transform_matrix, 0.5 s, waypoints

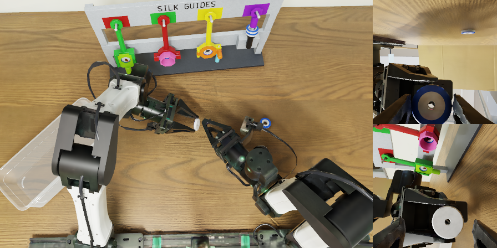R 296 -29 119, 77 62 -17, -4 -22 -97, 57. L 314 13 102, -25 -91 -34, 97 -26 -1, 33. Camera 43 39 904, 32 -1 -95, -2 -100 0
right matrix: 0.640 -0.043 0.767 0.296 -0.754 -0.222 0.617 -0.029 0.144 -0.974 -0.175 0.119; gripper: 0.057
left matrix: 0.081 0.966 -0.246 0.314 0.329 -0.259 -0.908 0.013 -0.941 -0.008 -0.338 0.102; gripper: 0.033

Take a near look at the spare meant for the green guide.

right matrix: 0.643 -0.062 0.763 0.282 -0.752 -0.240 0.614 -0.048 0.146 -0.969 -0.201 0.117; gripper: 0.058
left matrix: 0.536 0.778 -0.327 0.333 0.265 -0.523 -0.810 -0.006 -0.802 0.347 -0.486 0.133; gripper: 0.000
